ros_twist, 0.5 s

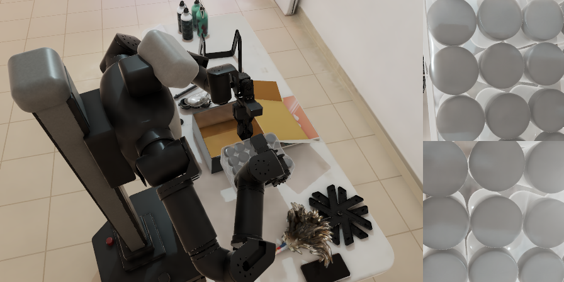R 360 -239 211, 20 24 -95, 98 -5 20, 92. L 370 -41 228, -8 -36 -93, -99 15 2, 0. Camera -65 -655 1242, 25 53 -81, 91 -42 0

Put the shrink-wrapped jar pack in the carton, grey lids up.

right_twist: {linear: {x: 0.007, y: 0.151, z: 0.002}, angular: {x: 0.16, y: 0.00, z: 0.01}}
right_gripper: {position: 0.092}
left_twist: {linear: {x: 0.010, y: 0.150, z: 0.005}, angular: {x: 0.04, y: -0.02, z: 0.04}}
left_gripper: {position: 0.000}
